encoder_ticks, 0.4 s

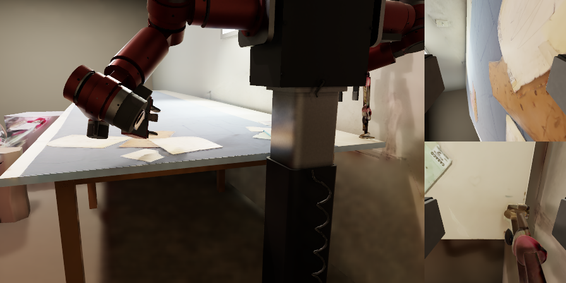R joints 155 -123 117 116 87 140 -76, 298 -434 169, -3 -3 -100, 3 -100 3, 78. L joints -42 -56 79 -116 64 -34 4, 327 407 103, 68 -64 -36, -29 21 -93, 78. Camera -811 572 273, 92 -32 -21, -32 -95 0
3816,647,3382,3372,3034,3643,1184,78,1568,1412,2952,730,2778,1662,2089,78

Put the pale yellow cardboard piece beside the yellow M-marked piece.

3816,647,3382,3372,3034,3643,1184,77,1604,1412,2894,727,2811,1614,2067,78
